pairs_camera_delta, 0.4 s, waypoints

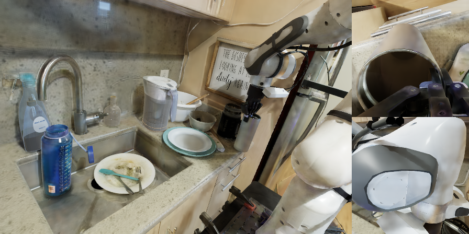R 336 11 919, -17 90 40, -84 8 -53, 6. Camera 652, 17 -90 -40

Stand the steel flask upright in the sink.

position x=-9 y=-22 z=-23 rotation rx=+0.9 ry=+0.2 rz=-3.8 grip=-6
